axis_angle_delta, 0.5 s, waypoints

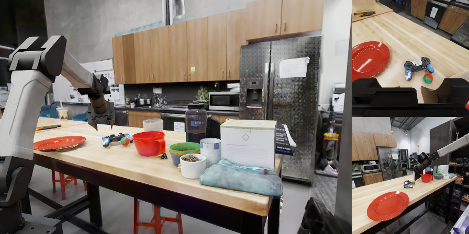R 532 139 105, 68 35 -65, 48 -87 3, 61. Camera -252 -437 279, 95 28 -15, 28 -96 -4

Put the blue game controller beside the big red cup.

position: 1.1 1.6 -2.7; rotation: -0.07 0.48 0.88 4.3; gripper: 6.2
